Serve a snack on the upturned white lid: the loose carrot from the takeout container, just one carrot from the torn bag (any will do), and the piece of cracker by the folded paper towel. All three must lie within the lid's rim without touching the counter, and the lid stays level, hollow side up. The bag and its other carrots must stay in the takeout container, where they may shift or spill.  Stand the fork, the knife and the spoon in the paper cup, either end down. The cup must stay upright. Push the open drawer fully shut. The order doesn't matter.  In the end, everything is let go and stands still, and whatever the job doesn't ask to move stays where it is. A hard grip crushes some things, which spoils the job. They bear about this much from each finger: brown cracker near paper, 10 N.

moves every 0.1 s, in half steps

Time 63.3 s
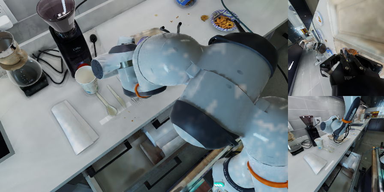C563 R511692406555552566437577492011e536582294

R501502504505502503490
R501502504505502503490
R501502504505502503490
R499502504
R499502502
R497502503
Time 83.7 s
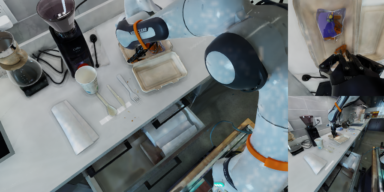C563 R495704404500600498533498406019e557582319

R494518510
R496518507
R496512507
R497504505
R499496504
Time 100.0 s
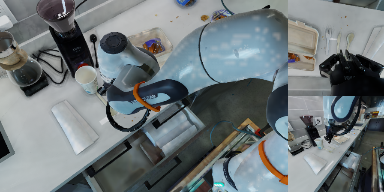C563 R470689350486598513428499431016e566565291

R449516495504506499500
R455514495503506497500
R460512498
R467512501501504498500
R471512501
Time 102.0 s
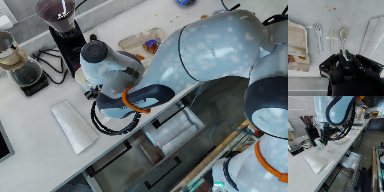C563 R459692348487598516423500436016e559569295

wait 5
R497524503500500500506
R489546507500500500506
R486556508500500500505
R480564510
R474560511
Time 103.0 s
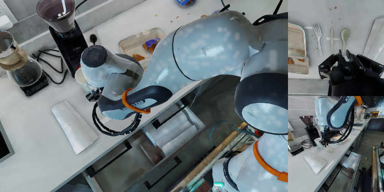C563 R459698349489598516423502436022e556571297

R472552512
R472544512
R473536509
R475530509
R479524506
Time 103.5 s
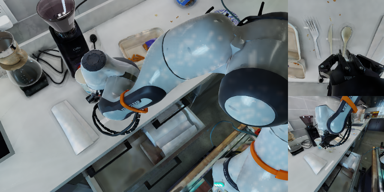C563 R458705350489598516423502436022e552574301

R481522505
R483522505
R485522504
R484522502
R484518502
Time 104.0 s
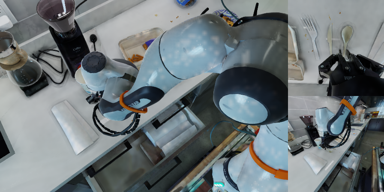C563 R457707350489598516423502436022e551575302

R486514502
R486510502
R486508504
R486508504
R486508502
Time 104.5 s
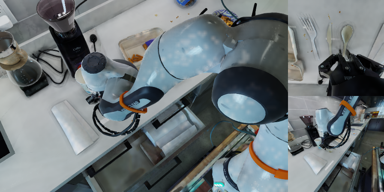C563 R457708350488598516423501436022e550575302

R488508501
R492506500
R496504501
hold
hold
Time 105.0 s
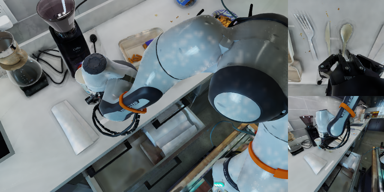C563 R455709350487598516423500436022e550576303

hold
R500498500500500500478
R502498499500500500478
R502498499500500500480
R502498499500500500489
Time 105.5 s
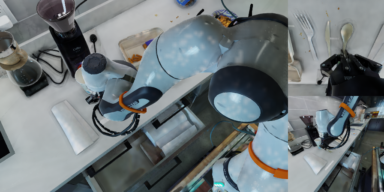C563 R455709351487598516423500436008e550576303

R502498499500500500492
R502498499500500500493
R502498499500500500493
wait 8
R521458480505500505493
R539418461511500510493
R542388458523508517493
R542372462533514522493
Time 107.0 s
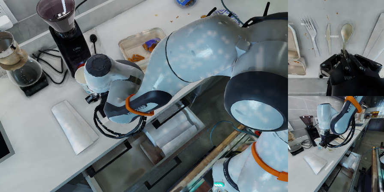C563 R456699348482596523422500437008e555571297

R536372472538520527493
R530380480539522529493
R519390493539524529493
R507398504539524529493
R486406526540526526493
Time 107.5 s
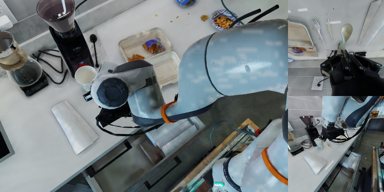C563 R458677347470581550415500448008e568564285

R471414545542530524493
R451418565543532520493
R431420574543532520493
R420428579544530517493
R414440581544528517493
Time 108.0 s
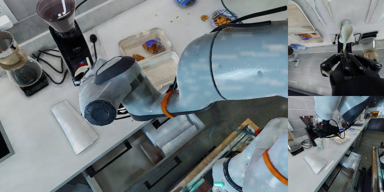C563 R452660359472559576406500466008e567564283

R424462572543520515493
R437480560539512512493
R451494548531508508493
R464500535522506506493
R470498527520504505493
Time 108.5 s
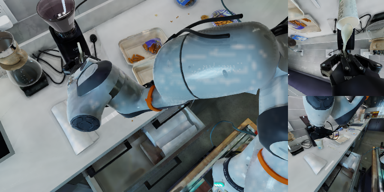C563 R445654369475540588404499473008e559567287

R475498521520502505493
R479500520519500503493
R480502520518500504493
R482504519517500502493
R482504519517502502493
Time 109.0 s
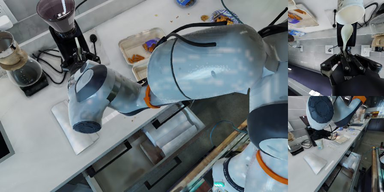C563 R443652372474528592404499473008e556568288

R483506515515502500493
R484510509508502500493
R485512506
R486512504
R488512503
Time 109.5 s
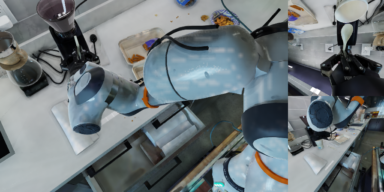C563 R442651374474523594404499474008e554569289

R488512503
R490512503
R492510502
R494506502
R498500501
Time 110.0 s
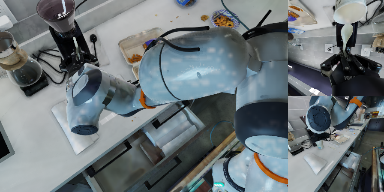C563 R441653374475523594403500474008e552570290

hold
R502496499
R504496499
R504498499
R504498499
R504498499
R504498499
R504498499
R504498499
R502528499504500501493
R501558498509500502493
R499582498509500504493
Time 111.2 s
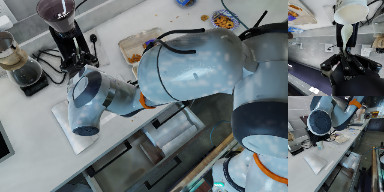C563 R441654375474521594403500474008e551571290

R497584497507500504493
R495580497
R494568500
R494556502
R494548502
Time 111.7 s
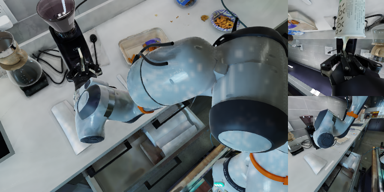C563 R441668374474518595404501474008e544575293

R492540502
R492536502
R490532503
R491530505
R491530505
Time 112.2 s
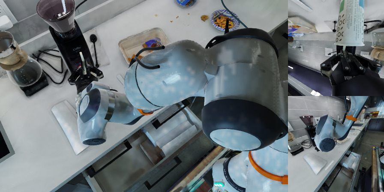C563 R441673374474518595404501473008e542577294

R491530505
R491524505
R491520505
R490514503
R490510503
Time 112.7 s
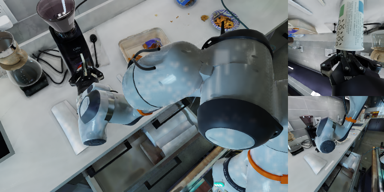C563 R441675374474518595404501474008e541578294

R490510503
R493510504
R495510503
R495508503
R496504501
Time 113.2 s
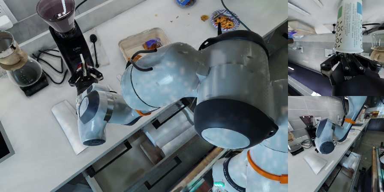C563 R440676374474517595403500474008e540579295

hold
hold
hold
hold
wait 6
R504498499499500498514
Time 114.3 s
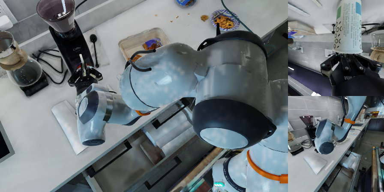C563 R440676374474517595403499474008e539580295

R504498499499500498514
R504498499499500498514
R504498499499500498506
hold
hold
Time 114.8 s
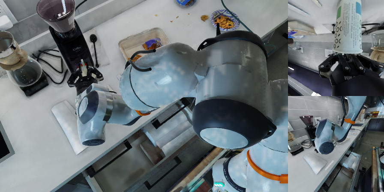C563 R440676374474517595403499474022e539580295

hold
hold
hold
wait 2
R509494473489500497500
R514486444480500495500
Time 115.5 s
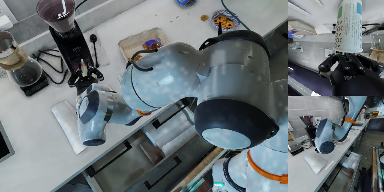C563 R441676373474519595404500474022e541578294

R522478420471500493500
R520474426476500494500
R522478420471496493500
R525488415464494491500
R523496425466494490500
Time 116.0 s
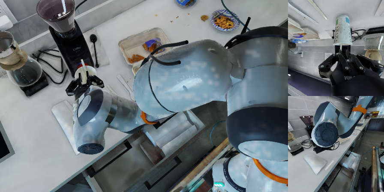C563 R443673359474537589404500472022e550571289

R527492424462492489500
R529492424457490487500
R535494447452488484500
R540492473452486484500
R544494501452484482500
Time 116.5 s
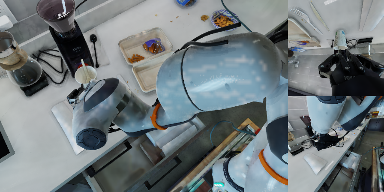C563 R448672348473563573407501464022e561566285

R545498521452484482500
R543502530454482481500
R540504533454482481500
R537506529455482479500
R536506528454480477500
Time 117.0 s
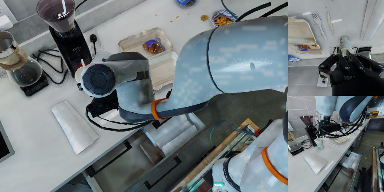C563 R456672353476583550410501456022e568564285

R534510526454480477500
R533514529456480475500
R531538531457482472500
R525556531457482472500
R509558525468486480500
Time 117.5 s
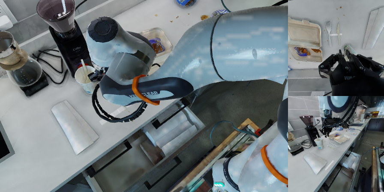C563 R466675357487597521417501444022e567564288

R497566521473490484500
R492564517480494487500
R491560513482496488500
R491550513485498490500
R491542513485498492500
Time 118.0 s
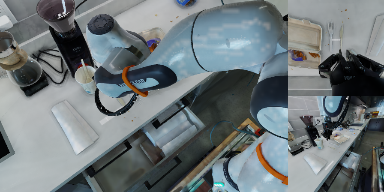C563 R468685359493599511420501440022e562567294

R493534512488500493500
R492530510488500495500
R492528510488500495500
R492526508488500495500
R492526510490500494500
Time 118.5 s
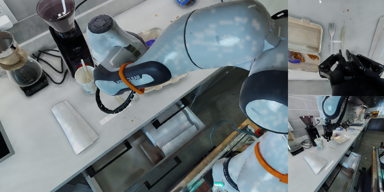C563 R469689360495600508421501439022e560569297

R490522509491502496500
R489518507491502496500
R489514507493502498500
R489510507493502498500
R491508505493502498500
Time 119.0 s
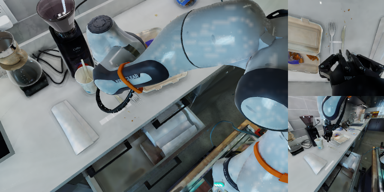C563 R469691360496600507421501438022e558570298

R491508505493504498500
R491508505496502499500
R491508505
R494506502
hold
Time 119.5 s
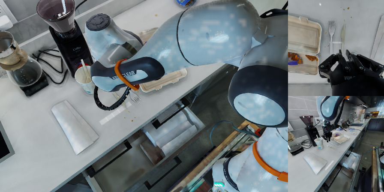C563 R468692362497600505421500439022e557571300

R499498496
R501496496
R501496498
R503496497
R504496499
R504496499
R504496499
R504496499
R503496497
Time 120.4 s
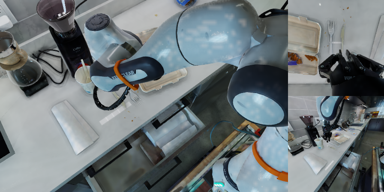C563 R467692361497600504421500439022e557571300

R503498497
R503498497
R503500497
R503502497
R503502497
hold
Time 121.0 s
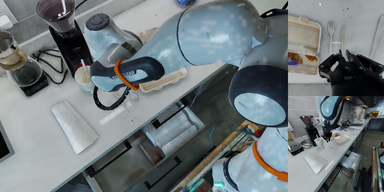C563 R468692361497600504421500439022e557571300

hold
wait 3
R494528502
R490548503502500501500
R487558506
R483564507503500503500
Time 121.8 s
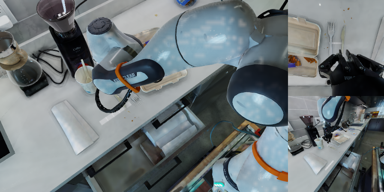C563 R468696360497600504421500439022e556572300

R480562510
R480556511505500503500
R481548513507500502500
R483542513507500502500
R485536512506500500500
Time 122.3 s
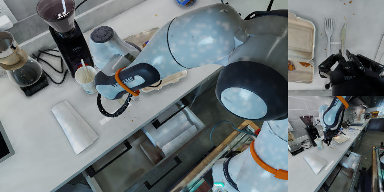C563 R467703360495600504421498438022e553574303

R487530512506500500500
R489528511506502500500
R489528511506502500500
R489526511506502500500
R490526511506502498500
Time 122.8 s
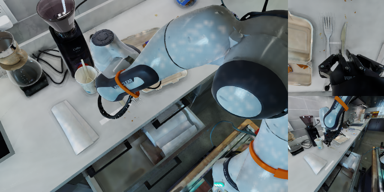C563 R466706360494600504421498438022e552575304

R491522513506502498500
R491518513506500498500
R489516513506500500500
R489514513506500500500
R489514513506500500500
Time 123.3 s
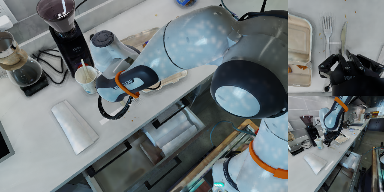C563 R466707360495600504421498438022e552575305

R491514513506500498500
R492514510
R492510510
R492504508
R494500508
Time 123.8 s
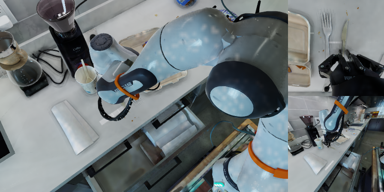C563 R465709361495600507421500438022e550577305

R497498505
hold
hold
hold
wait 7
R503498497500500500478
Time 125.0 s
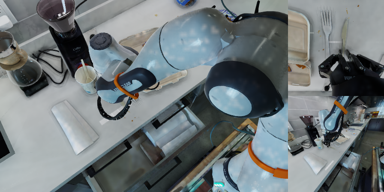C563 R465709362495600507421500438022e550577305

R501498498500500500478
R501498498500500500481
R501498498500500500490
R501498498500500500493
R501498498500500500493
R501498498500500500493
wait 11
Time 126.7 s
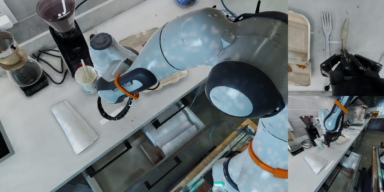C563 R465709362495600507421500438008e550577305

hold
R516456500506502507493
R532412498513502511493
R533384499526508520493
R532370502536512526493
R529376500541516530493
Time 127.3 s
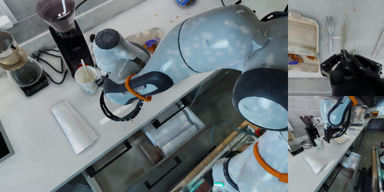C563 R467696362489598517419501441008e558570298

R523386494542516532493
R511394493542516532493
R500398492542518532493
R480404493541518530493
R463408493541520530493
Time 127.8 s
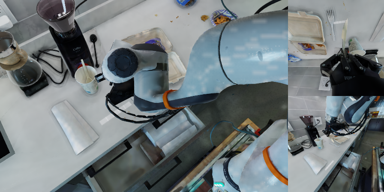C563 R468673362475583550412503452008e572563285

R436414494541520528493
R418420497540522525493
R401420500541524522493
R386422500543524522493
R388434505544520519493
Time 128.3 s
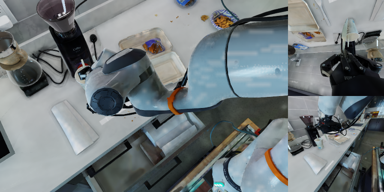C563 R457656361474560575406501466008e571562281

R392448513544518517493
R408468527545512515493
R423482537545508515493
R441500536536504511493
R454510531527502507493
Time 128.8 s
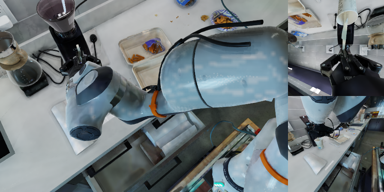C563 R446646365475532591404499474008e562565284

R464514526520502505493
R468512521518500504493
R470512518518500504493
R475518513513500501493
R477522508506500498493
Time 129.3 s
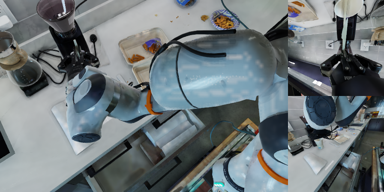C563 R443644368474518595403498474008e558567286

R480526503
R480524503
R482524503
R482524503498498494493
R484524502498498494493
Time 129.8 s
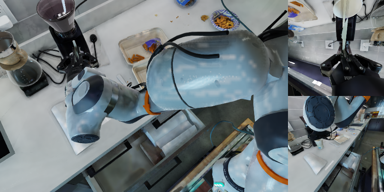C563 R442645368474518595403498474008e557567286

R488518503
R492510502
hold
R501496502
R502494499
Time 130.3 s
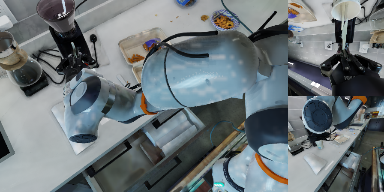C563 R440648369474519595404500474008e554569287

R504496499
R506498498
R506498498
R506498498
R506498498
R506498498
R506498498
R506498498
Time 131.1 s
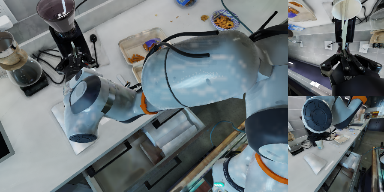C563 R440647369474518595404500474008e554569287

R506500498
R503502497
R501532496502500501493
R498562494509500502493
R497570497509502504493
